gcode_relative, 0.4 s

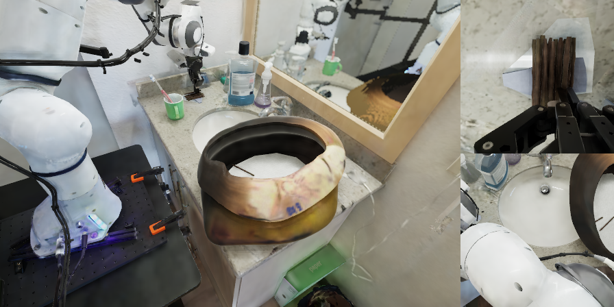R 525 420 32, 0 1 -100, 3 100 1, 5. Camera 128 -498 565, 40 60 -69, 85 -52 3

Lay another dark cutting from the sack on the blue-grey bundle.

G91 G1 X0.6 Y0.2 Z0.0 A0.0 B0.0 C0.0 S0.0
